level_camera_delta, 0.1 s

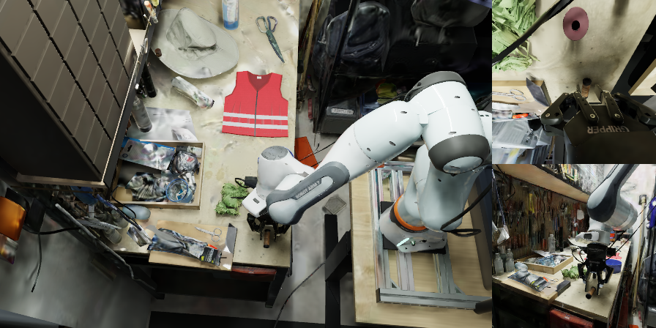R 68 1248 383, -2 92 -38, 99 -2 -10, 41. Camera 1265, 0 89 46, 100 0 0

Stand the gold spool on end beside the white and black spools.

R497502500502501502499
